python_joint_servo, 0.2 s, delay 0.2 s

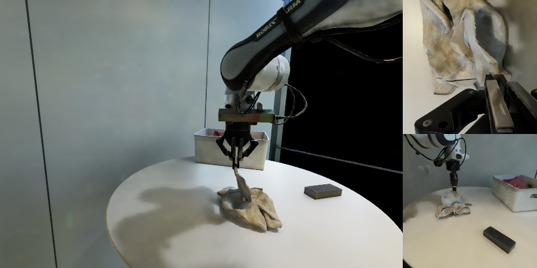R joints -15 -18 9 -135 1 117 41, 447 -42 131, 0 0 -100, 74 67 0, 9. Camera 110 407 315, 74 -66 -16, -66 -75 3
arm.servo_j([-0.256, -0.316, 0.159, -2.357, 0.024, 2.046, 0.721])
arm.gripper.move(0.009)

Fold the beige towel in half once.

arm.servo_j([-0.256, -0.319, 0.158, -2.363, 0.025, 2.049, 0.720])
arm.gripper.move(0.035)
